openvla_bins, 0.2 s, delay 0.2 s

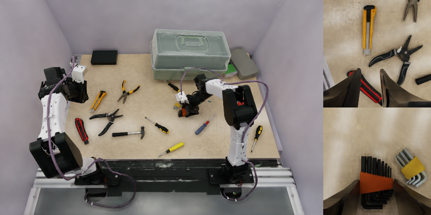R 126 20 1078, -68 51 53, -27 -85 46, 49. L -368 -53 928, 16 -17 97, 97 23 -12, 30. Camera 972, 0 -48 -88

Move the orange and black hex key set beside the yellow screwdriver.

127 130 119 127 141 155 20 128 128 128 128 128 128 82
